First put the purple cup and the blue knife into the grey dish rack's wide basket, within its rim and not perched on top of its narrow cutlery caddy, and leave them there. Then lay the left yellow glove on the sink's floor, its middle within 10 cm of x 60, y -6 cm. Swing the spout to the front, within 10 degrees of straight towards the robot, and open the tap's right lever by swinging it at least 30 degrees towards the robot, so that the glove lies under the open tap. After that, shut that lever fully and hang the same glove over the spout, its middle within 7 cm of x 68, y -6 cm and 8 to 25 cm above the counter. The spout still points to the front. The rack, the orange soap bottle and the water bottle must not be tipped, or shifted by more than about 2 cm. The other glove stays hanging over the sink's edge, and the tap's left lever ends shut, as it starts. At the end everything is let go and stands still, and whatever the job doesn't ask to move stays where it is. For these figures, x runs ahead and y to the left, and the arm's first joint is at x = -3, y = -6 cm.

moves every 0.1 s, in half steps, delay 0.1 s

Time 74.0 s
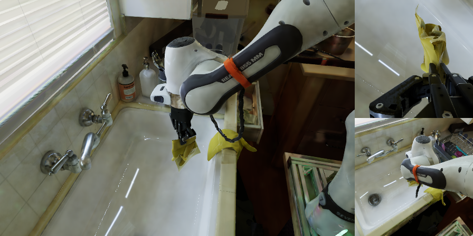C541 R503642385502600500547499412010e597518345

R432536544499546504491
R445526537499538504491
R442534540499542502491
R437542543501546502491
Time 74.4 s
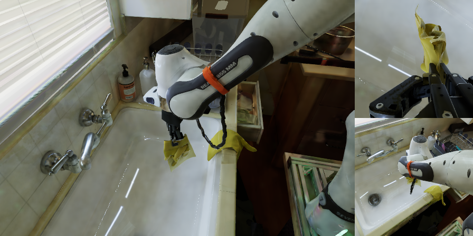C541 R496649389502600500530499405010e587522345

R445532537501540504491
R440540540501542504491
R437546541499546504491
R445534537499540504491
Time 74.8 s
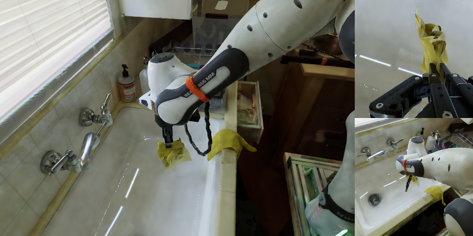C541 R490656393502600500511500401010e578527346

R442538532499544504491
R438544529501548504491
R437548502499542504491
R438552477499532504491
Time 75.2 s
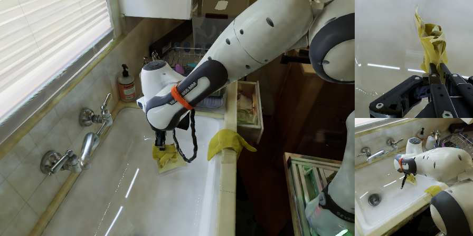C541 R484664396502600500491500400010e570533347

R442548460499522504491
R448540439499514504491
R453532426498510506491
R457528418498508506491
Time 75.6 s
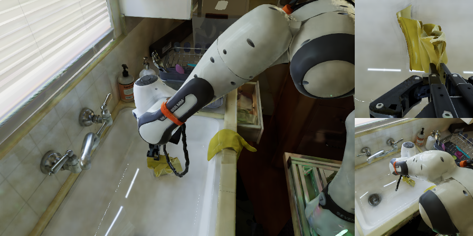C541 R479672390503600500482501402010e563538345

R467516437498508506491
R471520438498508506491
R475526440498508506491
R474534435498506506491
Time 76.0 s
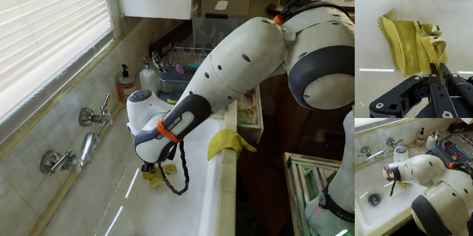C541 R475677379503600500482501402010e560541341

R477534446498506506491
R479542455501506504491
R479542470501506504491
R480540480500506506491
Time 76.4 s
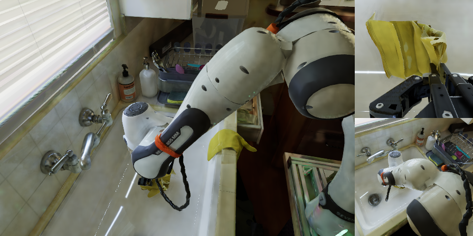C541 R474682368503600499481500402010e558542338

R478534490502506507491
R478528496502506507491
R479518492498506506491
R477508486498506506491
